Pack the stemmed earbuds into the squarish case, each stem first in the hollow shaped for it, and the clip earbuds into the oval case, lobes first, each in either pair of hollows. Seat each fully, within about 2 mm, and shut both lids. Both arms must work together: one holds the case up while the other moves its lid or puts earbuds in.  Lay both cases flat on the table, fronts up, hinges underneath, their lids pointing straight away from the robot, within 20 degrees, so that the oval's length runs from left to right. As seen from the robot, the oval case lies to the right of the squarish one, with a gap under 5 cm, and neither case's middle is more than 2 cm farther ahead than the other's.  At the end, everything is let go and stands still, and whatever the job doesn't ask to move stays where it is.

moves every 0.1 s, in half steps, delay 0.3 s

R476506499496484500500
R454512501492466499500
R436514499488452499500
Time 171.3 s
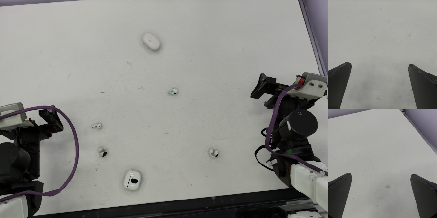C574 R583662321521514597597504478087 L416671301478520596598499522087

R426512498488446499500
R424506498490444497500
R424500500492442497500
R425496502494442495500
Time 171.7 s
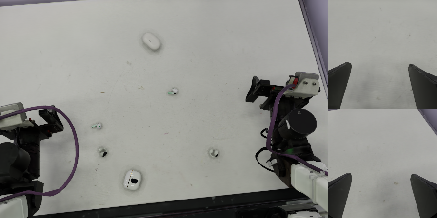C574 R578665320508519598600504491087 L416671301478520596598499522087

R425488506496442496500
R424482512499442494494
R424484512499442494494
R427492508497442494489
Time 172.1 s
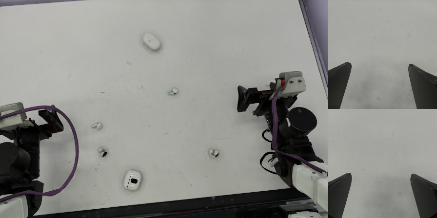C574 R566669318479527594598505520087 L416671301478520596598499522087

R427498504495442491492
R427498504497442492488
R427496504497442492493
R427498502497442492490
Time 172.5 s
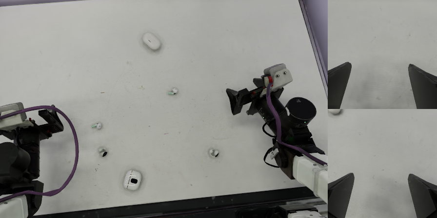C574 R557669319459530586591505542077 L416671301478520596598499522087

R426498500497442490493
R422498498499440490489
R420500494499438490493
R424504492499438490489
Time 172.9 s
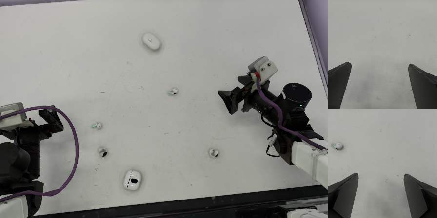C574 R549671320440536572578504562065 L416671301478520596598499522087

R425504490497438490493
R425504488497438490488
R425506486497438492492
R427508482499440492487
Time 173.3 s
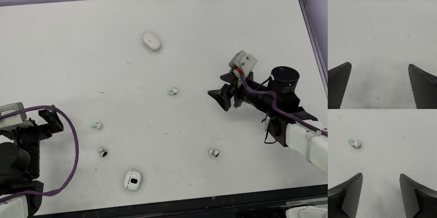C574 R539673320426541553559503581052 L416671301478520596598499522087

R430510478497440492492
R430508478497438492493
R430506478499438492500
R450502479498454496500
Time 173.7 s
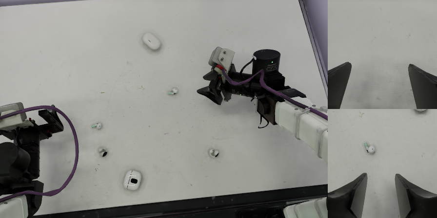C574 R527675321416546529533501594035 L416671301478520596598499522087

R457504473498458496500
R462500476498464498500
R457496487500464500500
R461494488500468502500
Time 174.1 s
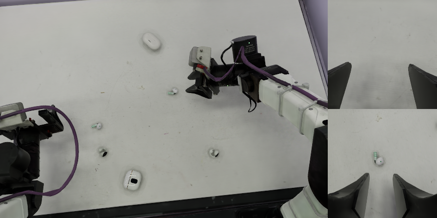C574 R519677320414551509511500599034 L416671301478520596598499522087

R469498487498476502500
R475498487498482504500
R477498492500484504500
R474498495499486506500
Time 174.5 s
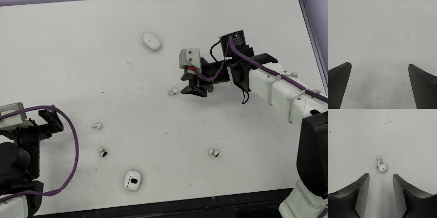C574 R515678321415553500499498600034 L416671301478520596598499522087

R472498499501486506500
R474494497501488506500
R478490496499490508500
R483486494499490508500
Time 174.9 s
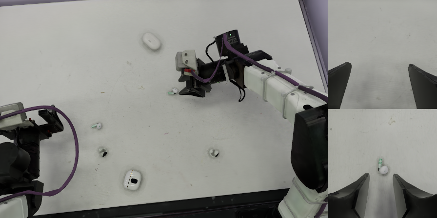C574 R514680320416554497495498600034 L416671301478520596598499522087

R484484496499492508500
R484484496499492508500
R484484496497494508500
R487486495497494506500
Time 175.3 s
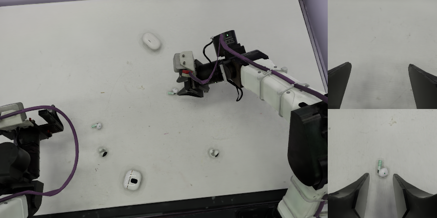C574 R513682321416554495493497600034 L416671301478520596598499522087

R489490493498496504500
R495496493
R498500496
hold
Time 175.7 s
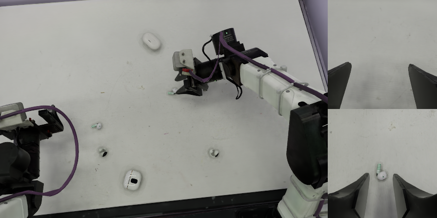C574 R511680321415552493490497599034 L416671301478520596598499522087

hold
hold
hold
R497516506500504500500
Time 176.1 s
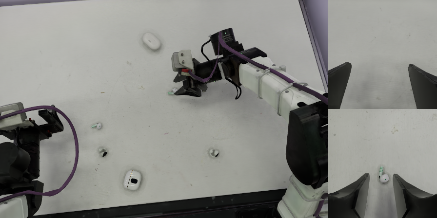C574 R511679320415551492490498599034 L416671301478520596598499522087

R495528510500506500500
R493534511500508500500
R495542506496508498500
R498542500496508498500
R500538500496506496500
R502534498496506496500
R502532498496506496500
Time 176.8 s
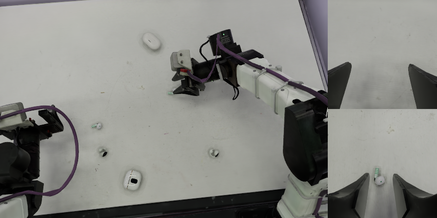C574 R509682322414550494491497600034 L416671301478520596598499522087

R504534498496506496500
R504536496496506496500
R507536495496506496500
R507532493496506496500
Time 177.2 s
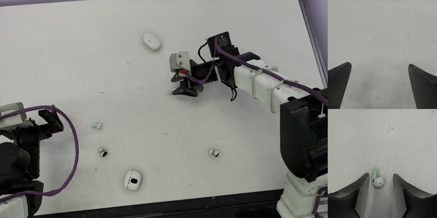C574 R509685322414550494491496600034 L416671301478520596598499522087

R507524495496506496500
R504520496496504496500
R504518496496504496500
R505518494497504494500
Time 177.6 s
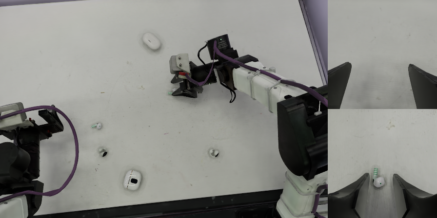C574 R509687322413550494492497600034 L416671301478520596598499522087

R506516497496504496500
R506514497496504496500
R506512497496504496500
R504510498
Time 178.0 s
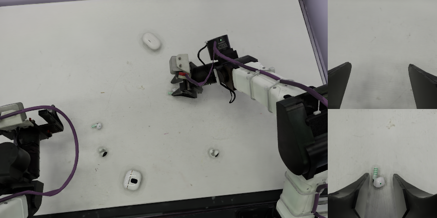C574 R509688322414550494492497600034 L416671301478520596598499522087

R502506500
hold
hold
hold
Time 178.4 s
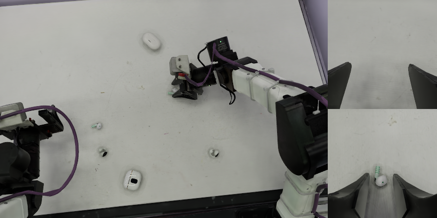C574 R509689321414551495494499600034 L416671301478520596598499522087

hold
R500506498
R500510498
R502510498502500500495
R500506498502500500495
R502502500502500500492
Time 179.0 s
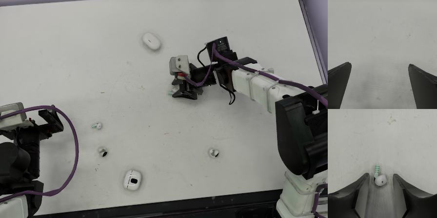C574 R510690321414552495494499600034 L416671301478520596598499522087

R502502500502500498492
R502502500502500498492
R502502500502500498492
R504502500502500498492
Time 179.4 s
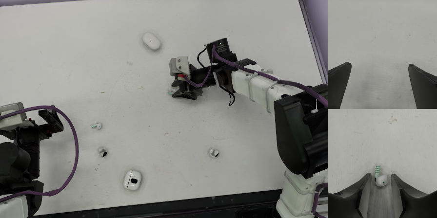C574 R509690321414551495494499600026 L416671301478520596598499522087

R504502500502500498492
R504502502502500498493
R504502502502500498495
R504502502502500498495
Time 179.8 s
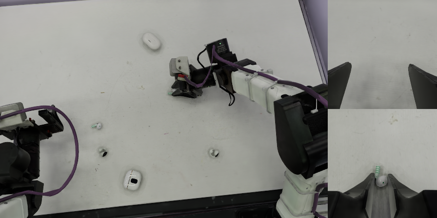C574 R509690321414551495494499600018 L416671301478520596598499522087

R504486498500500498506
R504470496
R492458477500492498500
R478446457500486498500
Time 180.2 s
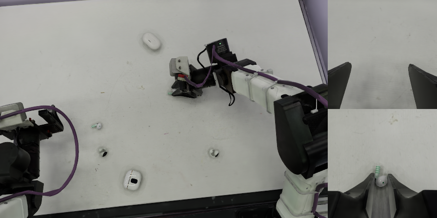C574 R509690321414551495494499600018 L416671301478520595598499522087

R459446435502478500500
R444446422504472504500
R448450424503474506500
R452458424501474506500
R451462426501474508500
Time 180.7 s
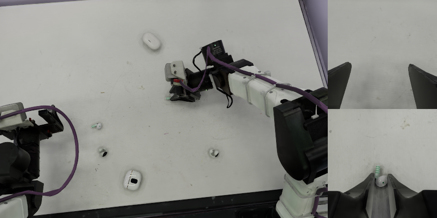C574 R506689315416554490488500599018 L416671301478520595598499522087

R451462428503474508500
R448464424503472510500
R446462422503472510500
R449462428501474510500
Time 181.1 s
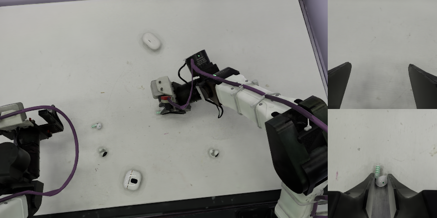C574 R499689303419555479475501597018 L416671301478520595598499522087

R454464437501478510500
R461466448501480512500
R468468458501484512500
R471468469501486512500
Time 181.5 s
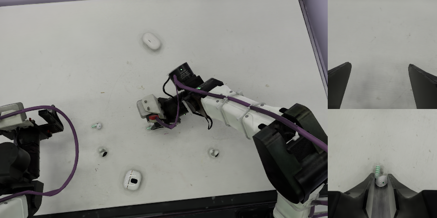C574 R491689290423555467461500592018 L416671301478520595598499522087

R472466477501490512500
R477472486501492512500
R483478490501494512500
R488484495499496512500
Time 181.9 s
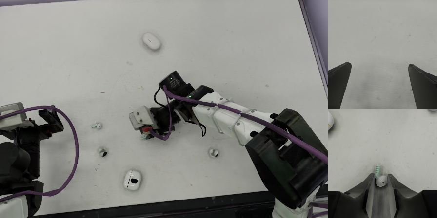C574 R488690285426556463455500590018 L416671301478520595598499522087

R491490493497496510500
R491494493497496510500
R493498491495496508500
R493496491495496506500
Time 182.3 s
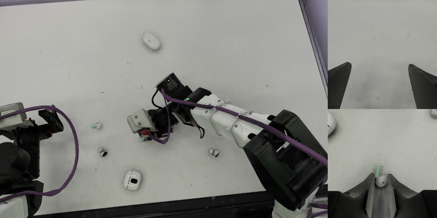C574 R487690284425555463454499589018 L416671301478520595598499522087

R495496491495496506500
R495496491495496506500
R495496491495496506500
R495496491495496506500
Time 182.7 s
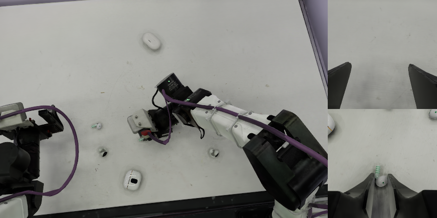C574 R486690284425554463454497589018 L416671301478520595598499522087

R495496491493498505500
R495496491494498503500
R497496492496498504500
R499496494
R498496496
R498496498
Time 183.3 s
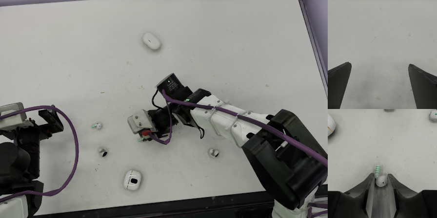C574 R486690284424553462454497589018 L416671301478520595598499522087

R498496498
hold
hold
hold
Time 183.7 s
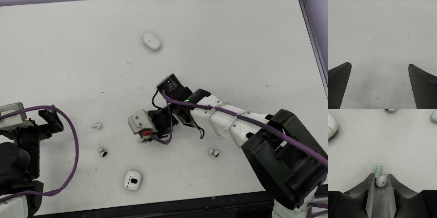C574 R486690283424552461453498588018 L416671301478520595598499522087

hold
R500498502500500500516
R500498502500500500516
R500498502500500500513
hold
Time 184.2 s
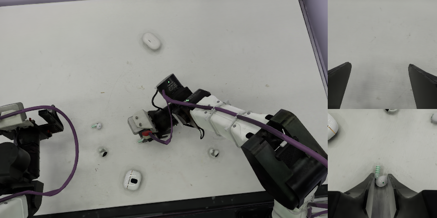C574 R486690283424552461453498588019 L416671301478520595598499522087

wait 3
R506482503498500498500 L502506496494500499500
R514466503 L503514492490498499500
R511450511500504500500 L512518483480498496500
R506434523508508503500 L520514478473496493500
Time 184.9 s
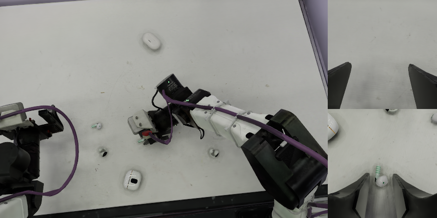C574 R486690283424552460453499588033 L416671301478521595598499522087

R492424515512524505500 L539500474467498490500
R483418510513540505500 L549490475461496490500
R481434488512554503512 L553492471457496489477
R476454477510560499512 L550500465453496489477
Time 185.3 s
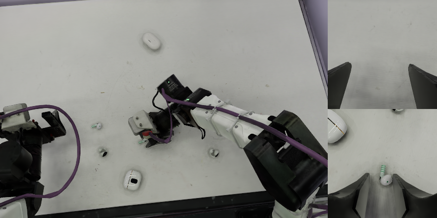C574 R487687281425552459454502589033 L419673298479531593598500522087

R473470473508564497518 L546510461451494491467
R472474481506570499510 L543508458451494491482
R473472489508574499516 L544502460453494491471
R473470491508576501510 L544496460457494489482
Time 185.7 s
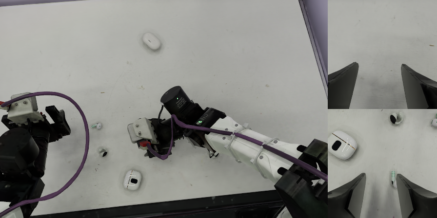C574 R487682272420555475471503596047 L428668297483546587598498520059

R471468491510576503514 L547498459455496491474
R475470491510576505508 L547502457453496491485
R483472510509564507505 L530508461462496494490
R484472516509556509500 L528504465466496494500
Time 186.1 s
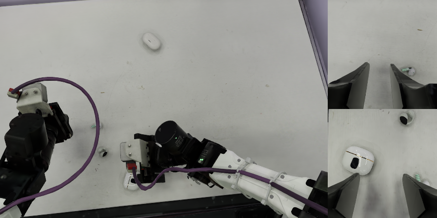C574 R485682263420560492493504600064 L435665294486560579598496520028

R484470520509550513500 L528502467468496495500
R484470514509546513500 L535494476470498495500
R483470506509538513500 L534490480475500493500
R484466516511532513500 L522496480480500496500
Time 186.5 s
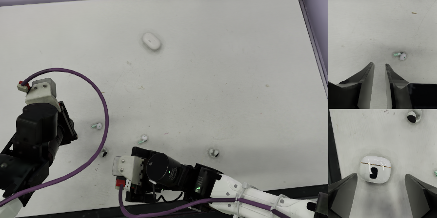C574 R483683257422562508513504599070 L441665290488573568598497521016

R489470525510526515500 L516496484484500496500
R491474529511520513500 L517494490488500497500
R491480525511516513500 L521490496492502495500
R490484521509512513500 L522486500494502495500
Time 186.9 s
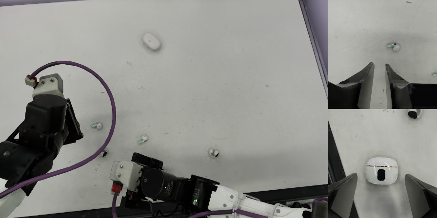C574 R482684253424563515523503597070 L445664289489579560598496522016

R490490517509512511500 L522486502494502495500
R490490517509510511500 L518486502494502497500
R490490517509510509500 L514490499
R492490519509512509500 L510494497
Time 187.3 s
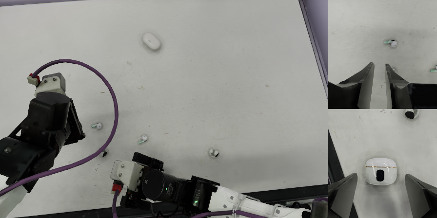C574 R482684254424562517524503597070 L447663289491581558598496522016

R494490521507512509500 L507496495
R494488521507512509500 L506496497
R494490521507512509500 L508496499
R494490521507512507500 L506496499
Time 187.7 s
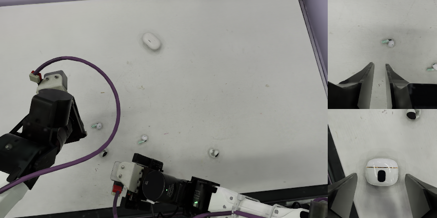C574 R481684253423562517524503597070 L448662289491582557598496521016

R494490517506510505500 L504496500
R497494512504506502500
R499496506
hold
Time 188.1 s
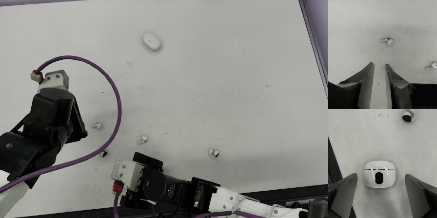C574 R481683255422559521527502596070 L449662289492582556598495521016

hold
hold
hold
R501502490500496500500
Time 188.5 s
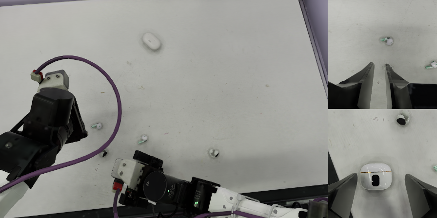C574 R481683256422558523529501596070 L449661289492583556598495521016

R502504482500492500500
R502514482500492500500
R502520484500492500500
R499522488500494500500
R499522492
R497520492
R497518492502494502500
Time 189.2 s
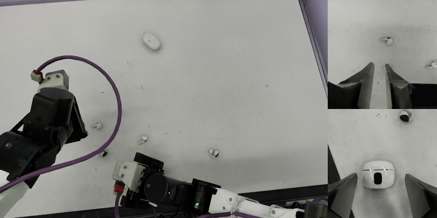C574 R481685255422559522528501596070 L449661289492583556598495521016

R497518494502494502500
R497514494
R497508494
R497502494
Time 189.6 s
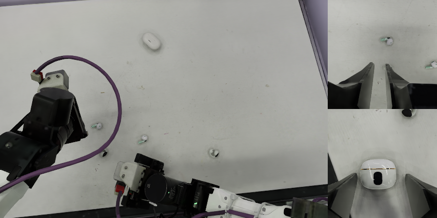C574 R481688254422559522528501596070 L449661289492583556598495521016

R497500494
R499502494
R499502492
R501504492
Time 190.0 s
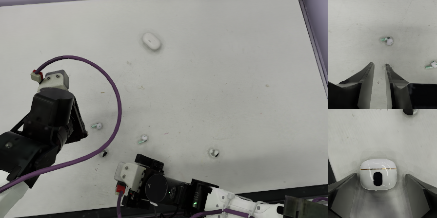C574 R481689255422559522528501596070 L449661289492583556598495521016

R501504494
R500502496
hold
hold
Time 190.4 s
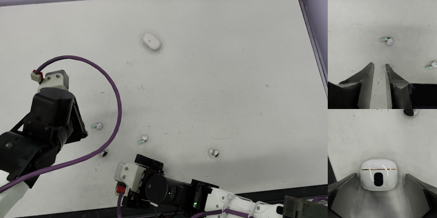C574 R481689254422558522527501596070 L449661289492583556598495521016

hold
R500500498
R500500496
R500500496498502500460
